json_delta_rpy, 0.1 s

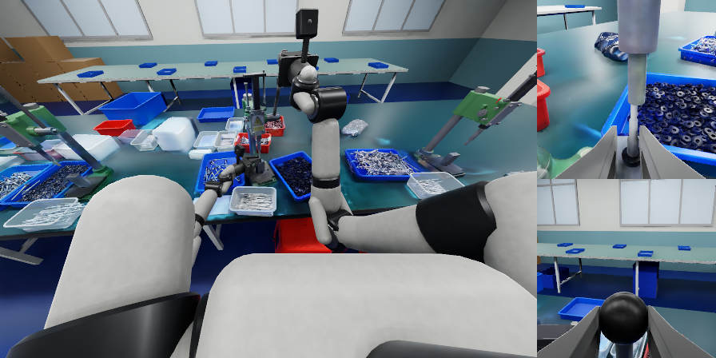R 616 15 504, 93 31 20, 32 -95 0, 30. L 636 117 120, 63 -78 -3, -78 -63 1, 14. Base. Camera 65 58 574, 69 1 -72, 1 -100 -1

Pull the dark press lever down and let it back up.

{"right": {"position": {"x": 14.7, "y": 5.1, "z": 5.2}, "rotation": {"roll": -1.3, "pitch": 3.8, "yaw": 0.2}, "grip": 0.28}, "left": {"grip": 0.15}}
